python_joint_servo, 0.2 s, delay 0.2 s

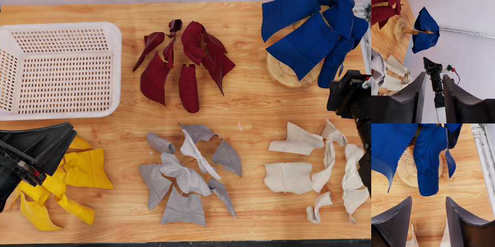R joints -5 73 52 -1 1 1, 406 -341 222, 92 -9 -39, -10 -99 0, 46. L joints -2 46 52 -20 25 -84, 278 194 351, 86 -46 -22, 20 -10 98, 23. Camera 149 1 823, 28 0 -96, -2 -100 0
right.servo_j([-0.080, 1.280, 0.900, -0.014, 0.021, 0.012])
right.gripper.move(0.046)
left.servo_j([-0.032, 0.806, 0.901, -0.344, 0.443, -1.460])
left.gripper.move(0.023)

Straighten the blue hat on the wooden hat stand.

right.servo_j([-0.080, 1.301, 0.905, -0.006, 0.030, 0.002])
left.gripper.move(0.024)
